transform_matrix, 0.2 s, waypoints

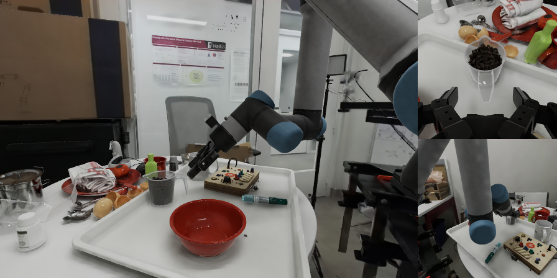R 552 -21 107, 63 32 -71, 45 -89 0, 78. Camera 275 488 307, 39 -90 -18, -92 -40 1
matrix: 0.629 0.452 0.632 0.552 0.318 -0.892 0.321 -0.021 0.709 -0.001 -0.705 0.107; gripper: 0.078

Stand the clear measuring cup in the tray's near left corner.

matrix: 0.628 0.456 0.631 0.564 0.320 -0.890 0.325 -0.015 0.710 -0.002 -0.704 0.094; gripper: 0.049
